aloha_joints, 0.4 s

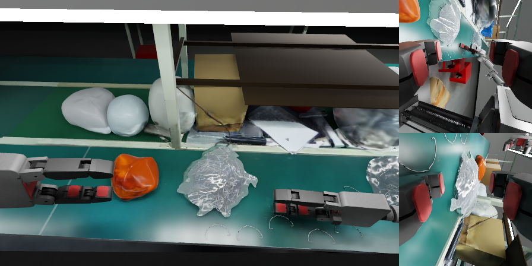R joints 114 -33 19 52 -10 76 125, 431 -280 72, 22 94 -26, -4 27 96, 106. L joints -76 -46 60 -115 -119 89 -26, 405 261 258, 19 -93 -33, 1 -33 94, 106. Torso joints 540. Base. Head 0 46. Camera 137 1 741, 69 0 -72, 1 -100 0
[-1.331, -0.797, 1.049, -2.012, -2.082, 1.557, -0.455, 1.00, 1.995, -0.576, 0.331, 0.911, -0.178, 1.332, 2.179, 1.00, 0.540, 0.000, 0.000, 0.000, 0.000, 0.799]

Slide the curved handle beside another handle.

[-1.331, -0.797, 1.049, -2.012, -2.082, 1.557, -0.455, 1.00, 1.931, -0.545, 0.360, 0.982, -0.159, 1.286, 2.151, 1.00, 0.540, 0.000, 0.000, 0.000, 0.000, 0.799]
